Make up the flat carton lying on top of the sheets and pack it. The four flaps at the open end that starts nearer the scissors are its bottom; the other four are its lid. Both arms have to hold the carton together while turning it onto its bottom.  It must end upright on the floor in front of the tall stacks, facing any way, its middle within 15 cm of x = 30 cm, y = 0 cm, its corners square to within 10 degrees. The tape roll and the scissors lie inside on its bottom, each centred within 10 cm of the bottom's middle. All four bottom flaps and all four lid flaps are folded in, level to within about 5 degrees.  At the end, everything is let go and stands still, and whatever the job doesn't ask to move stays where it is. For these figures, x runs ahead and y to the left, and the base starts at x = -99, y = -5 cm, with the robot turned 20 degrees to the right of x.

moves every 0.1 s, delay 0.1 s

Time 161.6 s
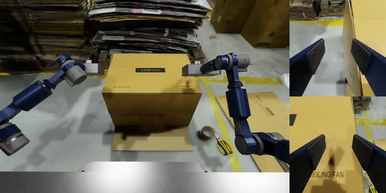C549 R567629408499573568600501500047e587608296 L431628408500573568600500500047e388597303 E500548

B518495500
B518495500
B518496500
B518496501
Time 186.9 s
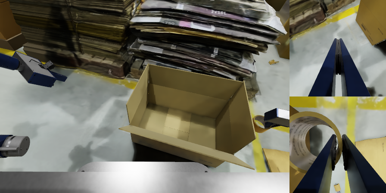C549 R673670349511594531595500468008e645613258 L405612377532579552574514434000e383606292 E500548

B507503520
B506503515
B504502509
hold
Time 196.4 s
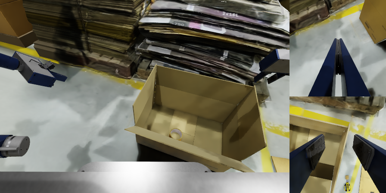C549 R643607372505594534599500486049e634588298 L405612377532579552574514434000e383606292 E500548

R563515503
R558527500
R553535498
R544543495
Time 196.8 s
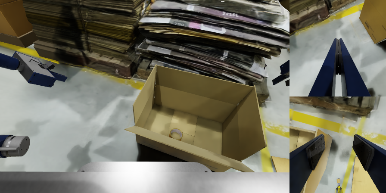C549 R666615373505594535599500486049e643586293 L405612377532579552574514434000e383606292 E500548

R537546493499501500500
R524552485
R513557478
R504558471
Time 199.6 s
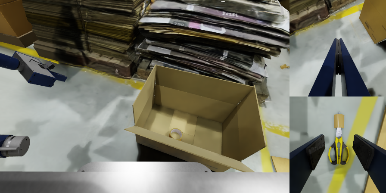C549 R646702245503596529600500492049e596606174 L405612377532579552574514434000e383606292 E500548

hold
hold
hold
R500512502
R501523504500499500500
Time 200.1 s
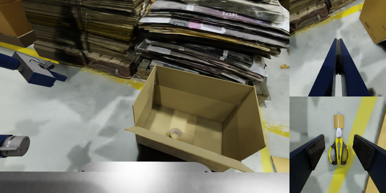C549 R646703245503596529600500492049e595608175 L405612377532579552574514434000e383606292 E500548

R501535506
R502543507500499500500
R501536506
R500526504e497513515
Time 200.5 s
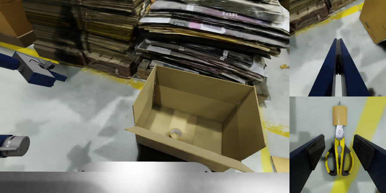C549 R646718246502596528600500492049e596613181 L405612377532579552574514434000e383606292 E500548

R500520502e496511512
R500516501
R500514500
R500514501
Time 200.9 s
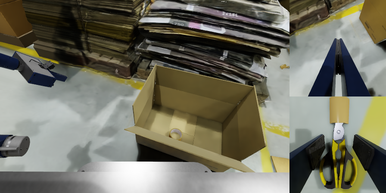C549 R647726247502596528600500493049e596617185 L405612377532579552574514434000e383606292 E500548

R500508501501499500460
R500502501501499500460
R500500500500500500460
R500500500500500500460
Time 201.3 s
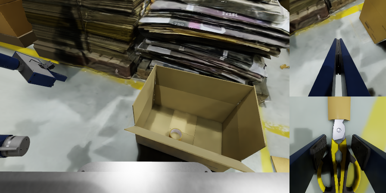C549 R647729247502596529600500493043e596618186 L405612377532579552574514434000e383606292 E500548

R500500500500500500460
R500487500
R499474500
R501460506
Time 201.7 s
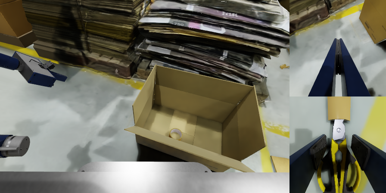C549 R647724248502596529600500494043e596617185 L405612377532579552574514434000e383606292 E500548

R504451512
R510460531500501500490
R514470548
R518473559501500499490
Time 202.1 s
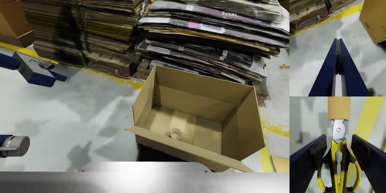C549 R649709256502596528600501491043e600616184 L405612377532579552574514434000e383606292 E500548

R518475559502501499490
R519474561e543511534
R518474561501501499490e547507537
R518475561
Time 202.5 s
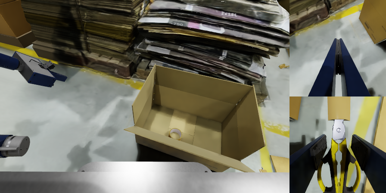C549 R657698282503595530599500489043e615622199 L405612377532579552574514434000e383606292 E500548

R518475561501501500490
R519474561
R519474561501501499490
R518474560502502499490
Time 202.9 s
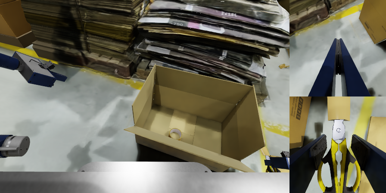C549 R665686311504595532599500487042e632624223 L405612377532579552574514434000e383606292 E500548

R518473562
R518475558501501500490
R518474558501502499490
R513482543
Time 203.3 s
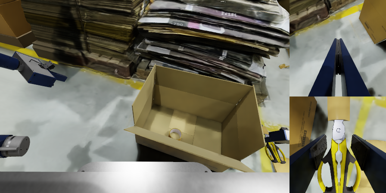C549 R671677333505594533599500486042e641620242 L405612377532579552574514434000e383606292 E500548

R509486532
R505493516
R502496505
hold
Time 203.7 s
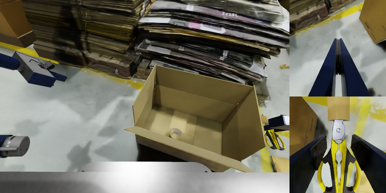C549 R674672345505594533599500484042e644615255 L405612377532579552574514434000e383606293 E500548

hold
hold
R502491508
R505481516
R509468527
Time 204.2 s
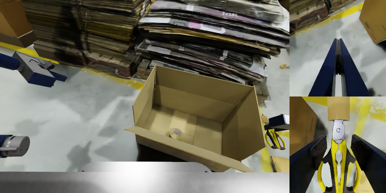C549 R675669347505595532599500485042e645612259 L405612377532579552574514434000e383606292 E500548

R511457535
R512451538
R511450538502500500490
R503446532
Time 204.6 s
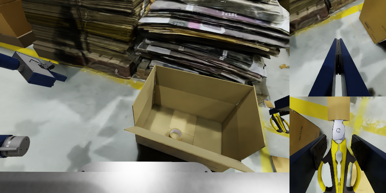C549 R680650363505594534599500485042e649600274 L405612377532579552574514434000e383606292 E500548

R495443524
R488441521
R482443518
R472448511
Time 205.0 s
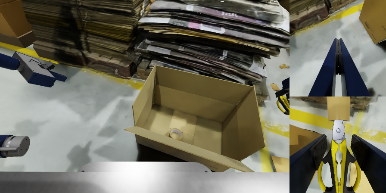C549 R677629371506594534599500485042e649588285 L405612377532579552574514434000e383606292 E500548

R463449507
R453463503
R445475499
R440485496
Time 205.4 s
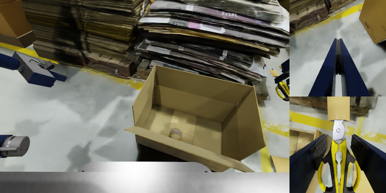C549 R657610373506594534599500484042e644583293 L405612377532579552574514434000e383606292 E500548

R439488497
R437497497
R437504496
R437511496501500500490
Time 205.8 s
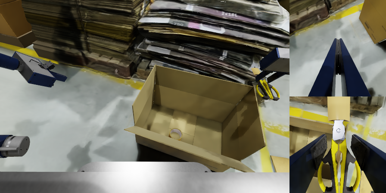C549 R631607371506594535599500484042e633588298 L405612377532579552574514434000e383606292 E500548

R437514497
R439519498
R440523498
R442526498501499500490
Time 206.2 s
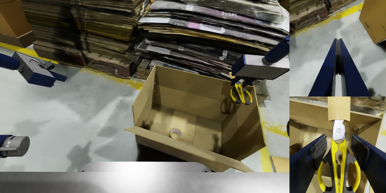C549 R608614370506594535599500484042e621595301 L405612377532579552574514434000e383606292 E500548

R441527499e469518497
R444532499
R447537500500498500490
R448539500
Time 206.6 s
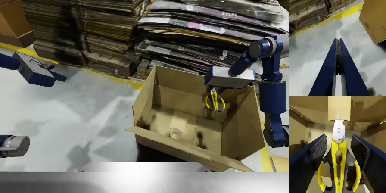C549 R581629370506593536599499485042e606604299 L405612377532579552574514434000e383606292 E500548

R449539500500498500490
R454542501501497500490
R458547501500497500490
R462550501500496500490
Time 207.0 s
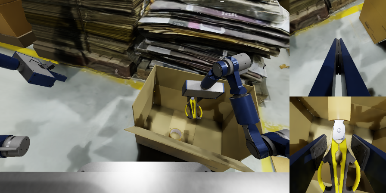C549 R561647371505593537599499489042e595611293 L405612377532579552574514434000e383606292 E500548

R463552501500495500490
R472554501499494500490
R479555500498493500490
R489559499498491500490
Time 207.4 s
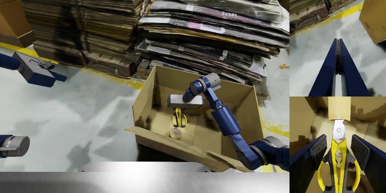C549 R550667371502593536600499496042e590615288 L405612377532579552574514434000e383606292 E500548

R497562498499489500490
R508554496498489500490
R516545496498490500490
R531540494498488500490e521508489
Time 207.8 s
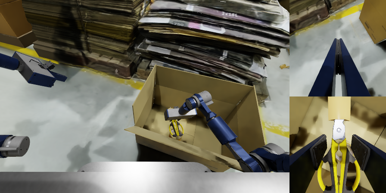C549 R549692369496594533599499513042e592619284 L405612377532579552574514434000e383606292 E500548

R544538491497486499490e530507488
R549538490497487499490
R548536491497486499490
R533533494498491500490
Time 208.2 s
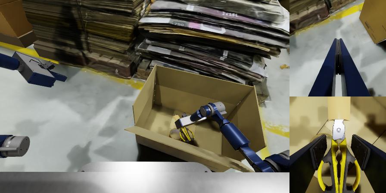C549 R568709366490595528593499537043e603621280 L405612377532579552574514434000e383606292 E500548

R518530498499497500490
R506528499
R500526500
R499522500
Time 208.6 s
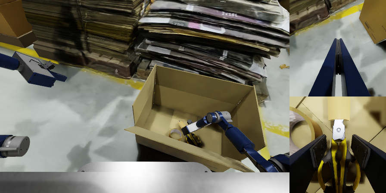C549 R575721364490596526592499540043e605620281 L405612377532579552574514434000e383606292 E500548

R499517501
R499509500500500500514
R499502500500500500514
R500500500500500500510
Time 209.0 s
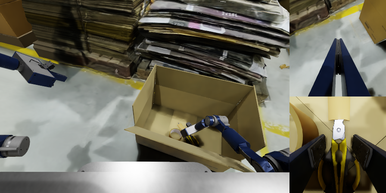C549 R575727364490596526592499540058e602619283 L405612377532579552574514434000e383606292 E500548

hold
hold
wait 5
R500487500
R500474500
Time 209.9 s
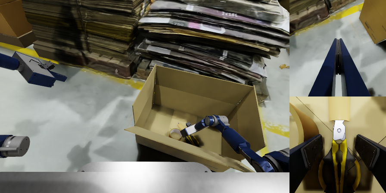C549 R574726365490596526592499540057e602620282 L405612377532579552574514434000e383606292 E500548

R500456500
R501444499
R502438500
R503436501501501500500
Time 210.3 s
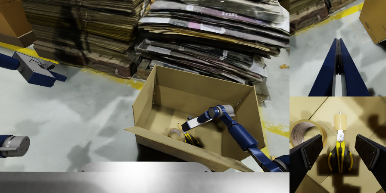C549 R573702365489596526592500539057e611619280 L405612377532579552574514434000e383606292 E500548

R506436502502505500460
R509436502502507500460
R512436503503509500465
R516437503503512500478e506493507
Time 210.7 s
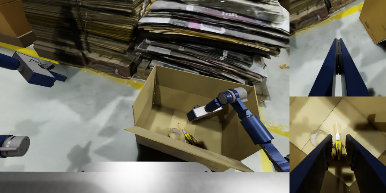C549 R576678366491595529595499531012e617616282 L405612377532579552574514434000e383606292 E500548

R517437503504514501500e502492510
R517437504504514501500
R518438504504514500500
R518435504504515500500
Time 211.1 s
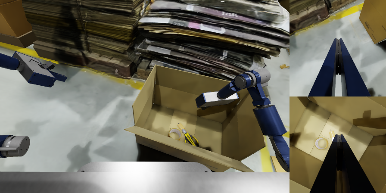C549 R583651367497594535599499511000e619612287 L405612377532579552574514434000e383606292 E500548

R520439503504514500500
R521442502504513500500
R525456497503510500500 L506502499
R529465494502507500500 L512503499
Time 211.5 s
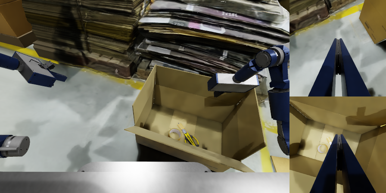C549 R593623368505591541599499489000e621603295 L406612377532579553573515434000e385607292 E500548

R535476490501505500500 L531509499
R541482487501504500500 L549514498
R550491481 L558516497
R558497477 L563516497
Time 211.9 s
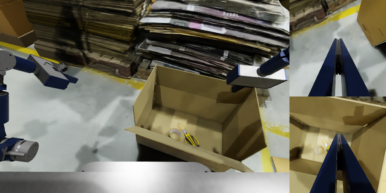C549 R608616363507591542599500484000e629599293 L420616377531579553574515434000e392610292 E500548

R561500475e535505468 L565516497
R561501475e532505466 L564517497
R557502477 L563517496
R554505478500499500500 L563516496
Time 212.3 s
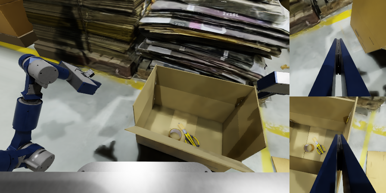C549 R633615353507591542599500484000e643601280 L448622376531579553574515434000e406614291 E500548

R541512483501494499500 L554517500500502500500
R528518488502491498500 L544517503500504500500
R515530492502486497500 L535523511500510500500
R508540495502480496500 L530528518500515500500
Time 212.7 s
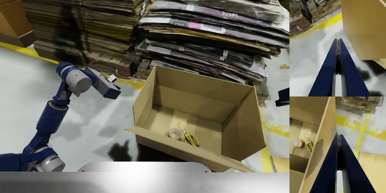C549 R650623347504589545600496498000e650606264 L472632377536579550567515428000e416615291 E500548

R500548498503477495500 L526530520500515500500
R495551500504475495500 L527529521500514500500
R494543499503479496500 L522523517500512500500
R496532500502485497500 L516516513500509500500
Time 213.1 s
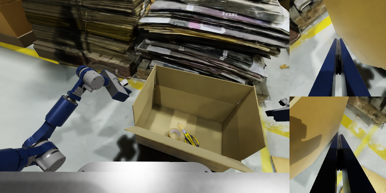C549 R649640346495587549595489529000e648613252 L481644384544580542552515416000e416612294 E500548

R498518500500492499500 L508509507500504500500
R499504500 L502500502
hold
hold
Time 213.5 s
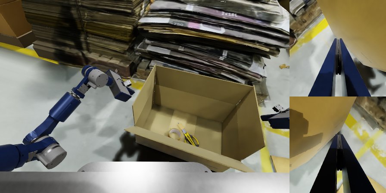C549 R649647346491587548591487539000e647615248 L484647387546580539547516413000e417609296 E500548

hold
R500489504
R500477508
R500461513
R499451516
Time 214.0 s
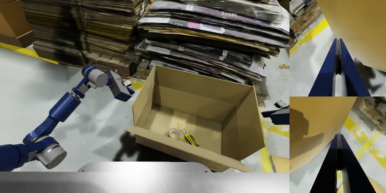C549 R648638349491587548591488539000e649610254 L484647387546580539547516413000e417609296 E500548

R492454522
R485460527
R471477534
R460491540
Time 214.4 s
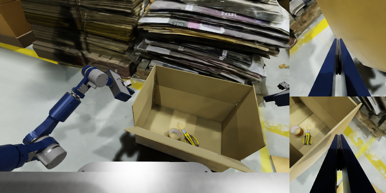C549 R641622361492587548591487539000e652601268 L484647387546580539547516413000e417609296 E500548

R460506540
R468515537
R480532531
R492543526
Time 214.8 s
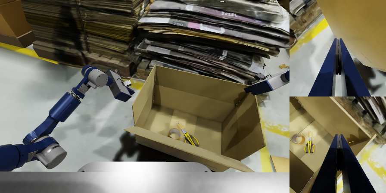C549 R629627375492587549591487539000e646599279 L484647387546580539547516413000e417609296 E500548

R500532522
R503515521
R506501524
R508495525
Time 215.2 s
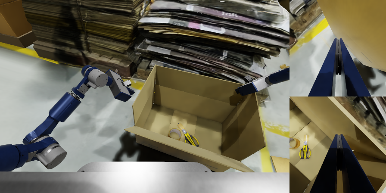C549 R629638384491587548591487539000e640601283 L484647387546580539547516413000e417609296 E500548

R508493523
R507495520
R503498511
R500498504
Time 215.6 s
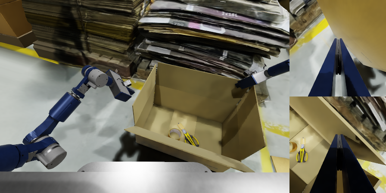C549 R632636393491587548591488539000e638597289 L484647387546580539547516413000e417609296 E500548

R498489492
R497480483
R498469471
R500461461
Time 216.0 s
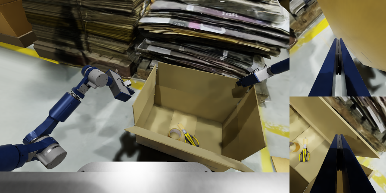C549 R630628387491587549591488539000e641596286 L484647387546580539547516413000e417609296 E500548

R515476454
R529490448
R537499445
R537501446
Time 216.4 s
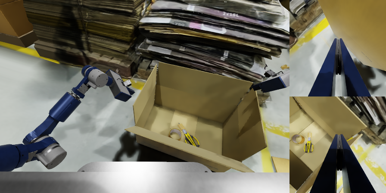C549 R638620369490586549591488539000e650597276 L484647387546580539547516413000e417609296 E500548

R530516452
R520528461
R507546474
R497557485
